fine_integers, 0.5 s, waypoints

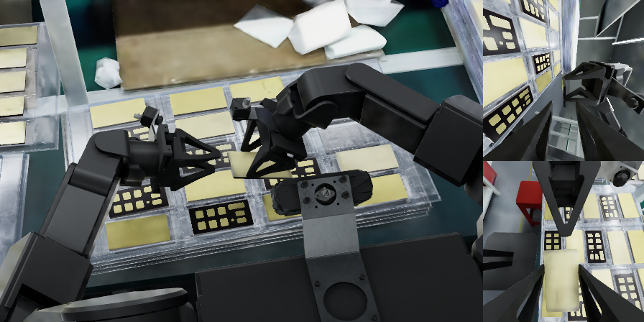R 470 6 124, -1 61 -79, 100 1 -1, 52. L 475 72 128, 1 -97 -26, 1 -26 97, 36. Camera -355 150 1170, 62 -10 -78, -16 -99 0
47037,633,12361,-18250,-18482,-6194,5249,47482,7186,12834,18339,158,89,3568

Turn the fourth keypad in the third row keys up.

47037,633,12361,-18252,-18493,-6188,4571,47361,3265,11830,18384,182,13,0
